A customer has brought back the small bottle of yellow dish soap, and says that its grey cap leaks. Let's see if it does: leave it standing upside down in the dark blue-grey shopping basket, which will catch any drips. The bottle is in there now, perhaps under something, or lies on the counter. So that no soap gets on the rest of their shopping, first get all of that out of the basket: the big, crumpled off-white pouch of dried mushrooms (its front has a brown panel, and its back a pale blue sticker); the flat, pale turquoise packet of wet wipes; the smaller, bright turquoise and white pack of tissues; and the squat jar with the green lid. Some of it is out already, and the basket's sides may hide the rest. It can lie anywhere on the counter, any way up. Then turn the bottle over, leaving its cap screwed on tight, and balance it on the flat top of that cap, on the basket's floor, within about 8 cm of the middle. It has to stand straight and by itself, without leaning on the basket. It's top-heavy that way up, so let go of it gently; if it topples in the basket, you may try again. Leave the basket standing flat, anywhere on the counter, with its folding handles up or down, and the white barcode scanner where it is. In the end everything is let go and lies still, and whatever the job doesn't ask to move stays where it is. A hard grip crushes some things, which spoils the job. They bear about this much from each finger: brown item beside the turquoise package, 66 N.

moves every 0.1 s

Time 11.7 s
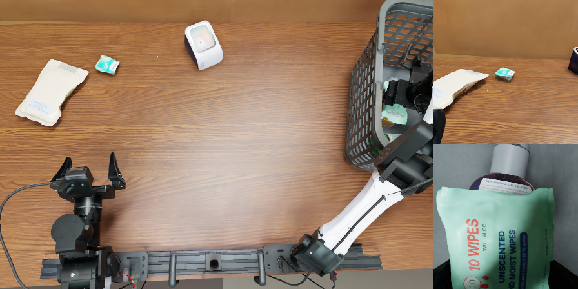C573 R642710349502597525598503479068 L437681299491509599599496510098

R500505498499500501492
R500504498499500501492
R500504498
R500504498
R500503499
R500503499
R500503499
R500503499
R500503499
R500489499500500500490
R500475499501500499490
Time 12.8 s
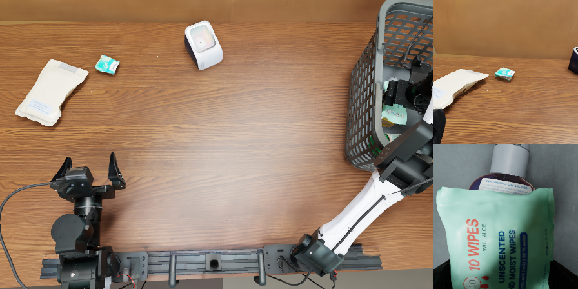C573 R642710348501597524598504479068 L437681299491509599599496510098

R497453498503500497490
R496432497507500495490
R493414497512500492490
R497417501514500491490
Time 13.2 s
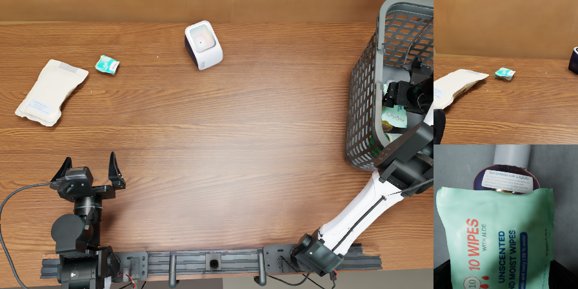C573 R639704345499598521598505479068 L437681299491509599599496510098

R499425505514499490490
R492424497513499492490
R486420490512499493490
R487426492512499493490
